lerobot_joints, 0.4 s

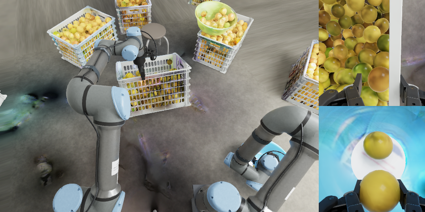R joints -130 -149 -139 35 84 20, 214 -697 88, 15 -27 -95, -88 -47 0, 51. L joints -97 -137 -55 -84 83 70, 735 43 394, -14 -11 -98, -97 -20 16, 52. Camera -92 -36 1331, 54 -2 -84, -2 -100 1
{"right_j1.pos": -130.1, "right_j2.pos": -149.2, "right_j3.pos": -138.7, "right_j4.pos": 34.9, "right_j5.pos": 83.6, "right_j6.pos": 19.8, "right_grip.pos": 58, "left_j1.pos": -97.3, "left_j2.pos": -137.4, "left_j3.pos": -55.1, "left_j4.pos": -84.3, "left_j5.pos": 82.7, "left_j6.pos": 69.9, "left_grip.pos": 59}

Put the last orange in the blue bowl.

{"right_j1.pos": -130.1, "right_j2.pos": -154.1, "right_j3.pos": -136.4, "right_j4.pos": 37.4, "right_j5.pos": 83.6, "right_j6.pos": 19.8, "right_grip.pos": 12, "left_j1.pos": -97.2, "left_j2.pos": -137.3, "left_j3.pos": -55.1, "left_j4.pos": -83.7, "left_j5.pos": 82.8, "left_j6.pos": 69.8, "left_grip.pos": 57}
